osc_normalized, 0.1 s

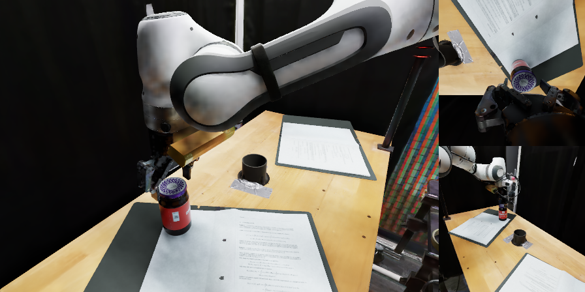R 704 412 131, 12 0 -99, -1 100 0, 88. Camera 358 661 474, 55 -67 -50, -77 -63 -1

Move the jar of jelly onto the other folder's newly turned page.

[0.003, 0.000, -0.023, 0.000, 0.000, 0.000, -1.00]
